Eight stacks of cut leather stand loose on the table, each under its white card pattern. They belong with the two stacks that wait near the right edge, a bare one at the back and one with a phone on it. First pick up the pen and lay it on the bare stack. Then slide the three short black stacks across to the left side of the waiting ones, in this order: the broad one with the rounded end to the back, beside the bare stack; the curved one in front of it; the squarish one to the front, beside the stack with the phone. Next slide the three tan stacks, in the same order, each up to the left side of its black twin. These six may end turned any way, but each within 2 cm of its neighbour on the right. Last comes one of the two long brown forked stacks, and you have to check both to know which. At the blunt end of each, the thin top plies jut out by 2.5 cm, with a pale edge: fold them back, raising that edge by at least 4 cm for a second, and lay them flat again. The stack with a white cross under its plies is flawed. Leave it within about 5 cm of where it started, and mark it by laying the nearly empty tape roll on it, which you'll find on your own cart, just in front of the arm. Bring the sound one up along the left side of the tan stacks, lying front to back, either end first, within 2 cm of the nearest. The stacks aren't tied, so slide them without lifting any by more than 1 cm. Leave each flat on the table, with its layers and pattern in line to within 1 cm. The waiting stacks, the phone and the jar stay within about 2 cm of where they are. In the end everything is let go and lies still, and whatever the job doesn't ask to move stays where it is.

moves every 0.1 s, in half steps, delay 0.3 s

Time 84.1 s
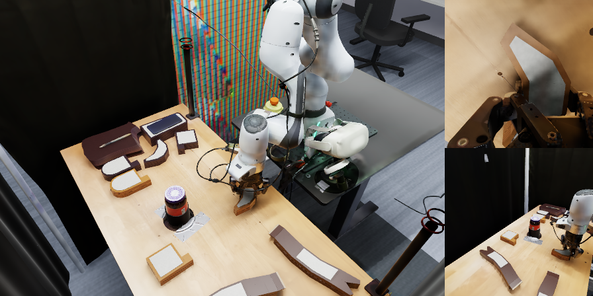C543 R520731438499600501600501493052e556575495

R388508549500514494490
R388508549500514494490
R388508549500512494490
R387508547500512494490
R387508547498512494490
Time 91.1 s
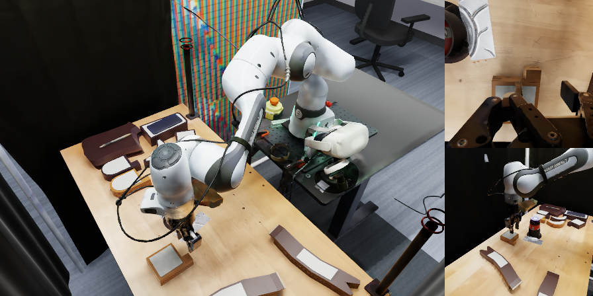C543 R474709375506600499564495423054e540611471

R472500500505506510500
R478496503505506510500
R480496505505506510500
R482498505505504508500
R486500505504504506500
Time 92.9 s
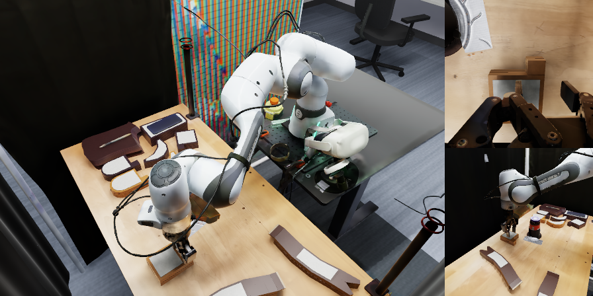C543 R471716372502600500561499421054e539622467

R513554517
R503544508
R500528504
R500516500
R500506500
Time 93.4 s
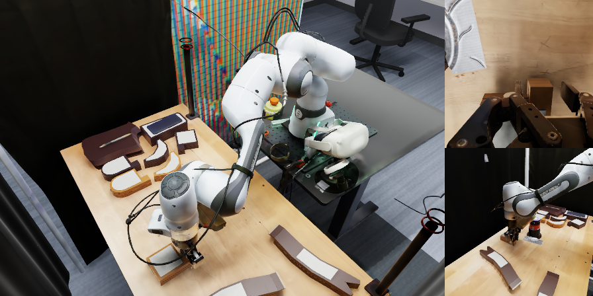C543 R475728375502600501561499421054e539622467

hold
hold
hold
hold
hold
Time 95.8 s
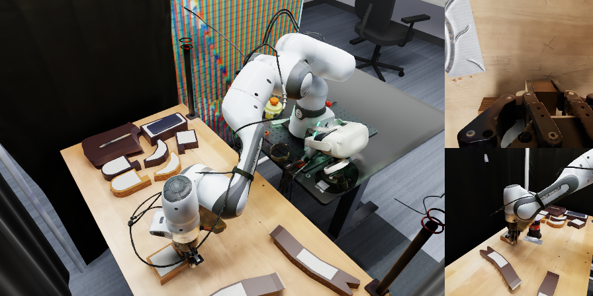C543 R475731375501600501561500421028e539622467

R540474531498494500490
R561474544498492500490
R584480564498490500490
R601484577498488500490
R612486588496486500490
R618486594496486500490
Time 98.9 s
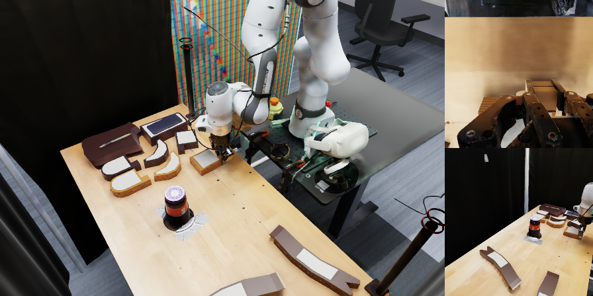C543 R498730484504600503558501418028e553571510

R463500516494496506490
R468502504494496506490
R472504498494498506490
R474504492494498506490
R474504492494498506490
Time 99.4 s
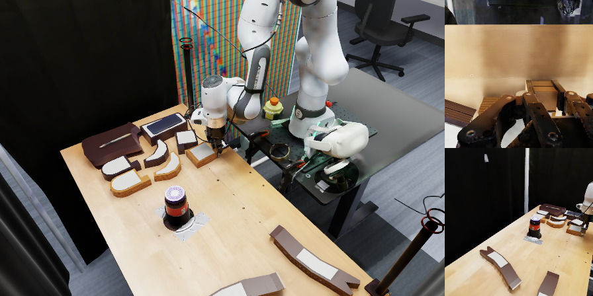C543 R494730492504600503558500419028e552571513

R474504492494496506490
R474504492494496506490
R478506493496496504490
R485506491
R489504489
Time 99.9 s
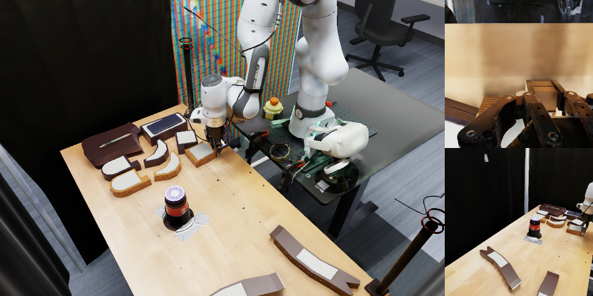C543 R493730493503600502558500419028e552571514

R493502489
R496500494
hold
hold
hold
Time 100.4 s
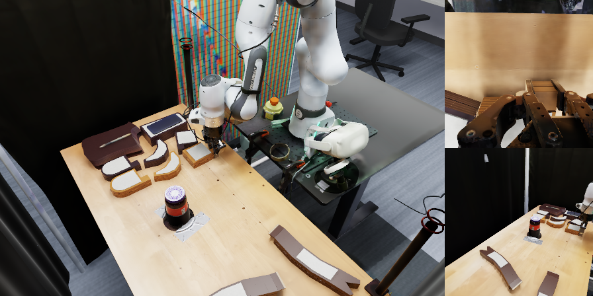C543 R491730492501600500559500419028e550572514

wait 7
R502498500500500500522
R502498500500500500522
R502498500500500500522
R502498500500500500514
hold
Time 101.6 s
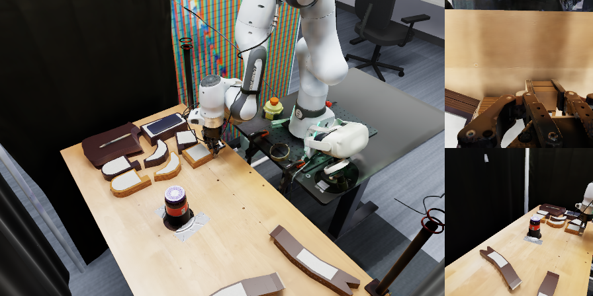C543 R490730492501600500559500419032e550572514

hold
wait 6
R504484502
R506468504
R510432503
R512398501
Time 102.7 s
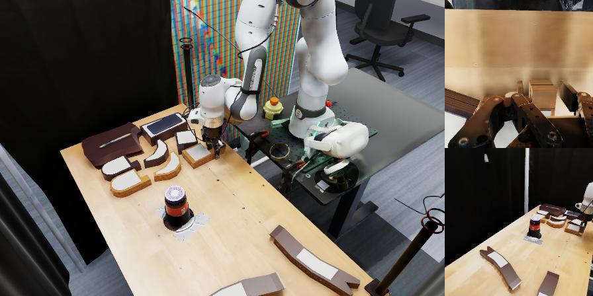C543 R490730492501600500559500419050e551571514

R521392479500502502500
R531396458498504504500
R548428413498506506493
R560458376497510508493
R571482342497512510489
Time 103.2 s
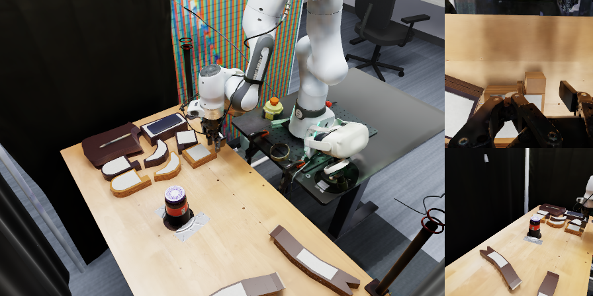C543 R491718490501600500560500420050e560567516

R574494325495512510495
R568498320495512512491
R558500319495512514500
R552500317495512514491
R549504313495512512495
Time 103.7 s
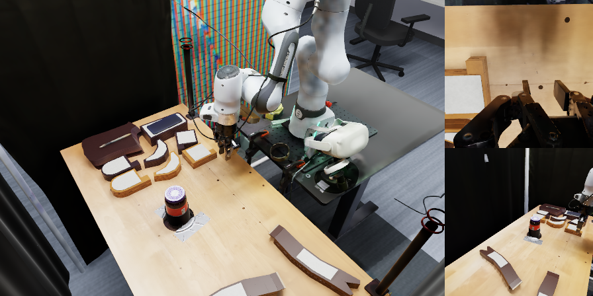C543 R503710466497600498556500417037e572563515

R547510307493512510491
R547514303493512510495
R549518303493512510490
R551520303495514508495
R551520301495514508491
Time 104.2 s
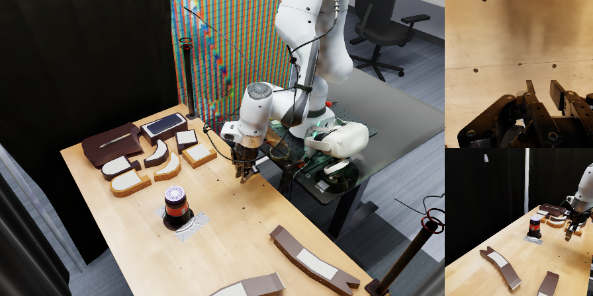C543 R516706434488599495552502415025e572565508

R550520299497512508495
R548520299497512510491
R546522299497512512495
R543526304495512512492
R539528310495512512500
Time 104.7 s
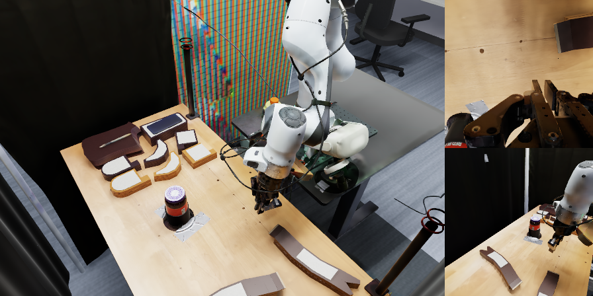C543 R529705401483598491547501412012e568571495

R529530334497512512493
R520532353497510512500
R508532388499508510500
R500530416499506510500
R490528445499506508500
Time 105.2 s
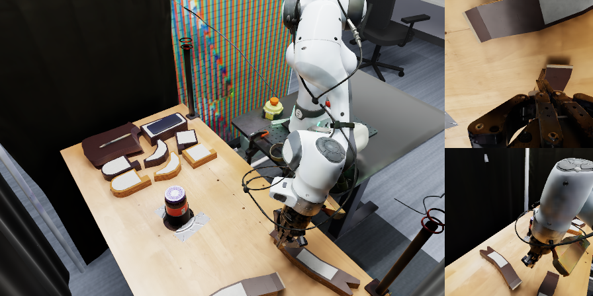C543 R541703370478597489542499409002e568580479

R486526463499504508500
R486524475499504508499
R487524481501504508499
R491522485502502506499
R493522485502502506499
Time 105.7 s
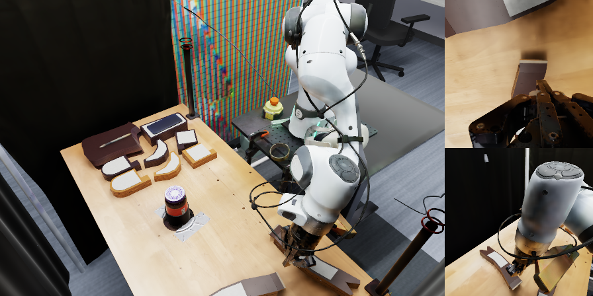C543 R543704359477597489540499408001e568587471

R495520486
R497516490
R496508494
R496502498
R498496500
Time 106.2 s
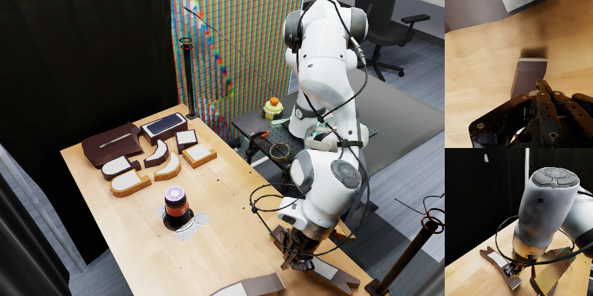C543 R542706358475596489539500408001e568589469

R500494502
R502496504
R502498504
R502498506
R502498506
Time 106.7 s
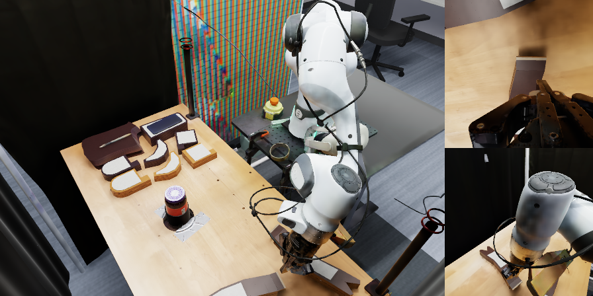C543 R541707357474596489539501408001e569591468

R502498506
R502498506
R502498506
R511512509
R519526511
R535558514
R547584513498502500499
R538598505
R522602497
R501588488
R485572481
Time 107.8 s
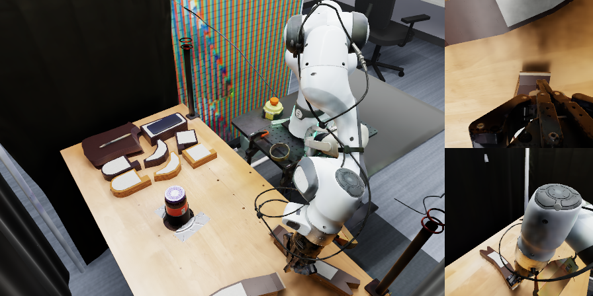C543 R546714360474596491539502408001e569592467

R480550475
R478534470494500502499
R484522469494500502499
R492516471
R496512476
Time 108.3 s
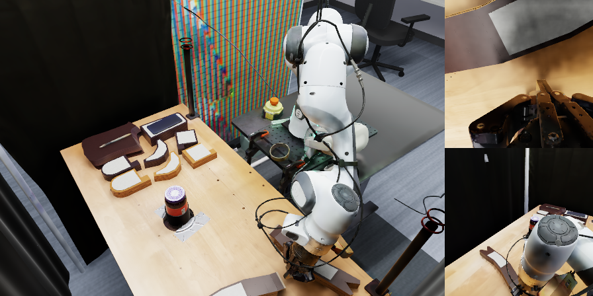C543 R546727362474596492538503408001e569597463

R497510478
R497510480
R497510480
R499512482
R499510488
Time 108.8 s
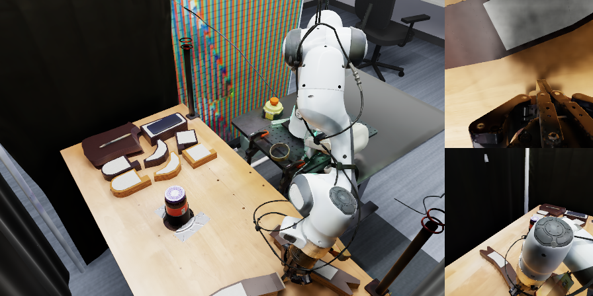C543 R545728361474596492538503408001e569599462

R501506492
hold
hold
R500496502
R500496504
